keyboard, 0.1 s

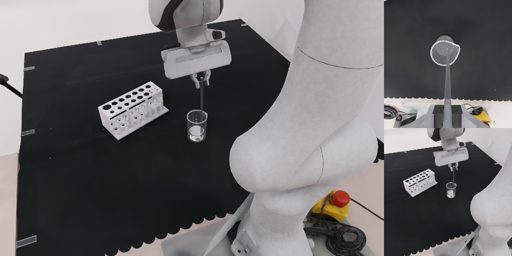R 39 506 697, 21 87 -44, 91 -2 42, 7. Camera 742, 1 71 71, 100 -2 0

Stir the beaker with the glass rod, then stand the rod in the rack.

> a5 f1 w4 i1 j1 x7
